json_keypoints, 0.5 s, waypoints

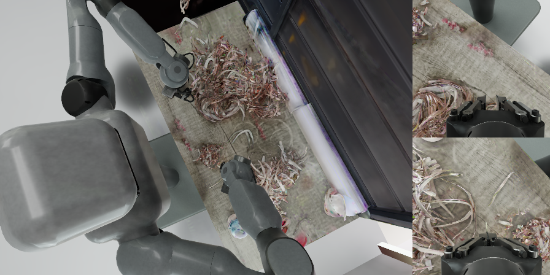R 322 -103 74, 5 8 -100, -74 67 1, 2. L 251 259 134, 0 0 -100, -64 77 0, 20. Camera 211 -112 1220, 6 15 -99, 92 -39 0
{"right": {"points": [315.4, -112.0, 193.3, 330.2, -110.1, 73.7, 313.8, -95.2, 74.0]}, "left": {"points": [251.5, 258.3, 254.1, 238.5, 274.2, 134.2, 264.4, 243.4, 134.0]}}

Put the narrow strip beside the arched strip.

{"right": {"points": [395.7, -42.8, 150.5, 411.6, -45.8, 31.2, 401.7, -28.5, 31.1]}, "left": {"points": [251.6, 258.3, 254.1, 238.6, 274.3, 134.2, 264.6, 243.4, 134.1]}}
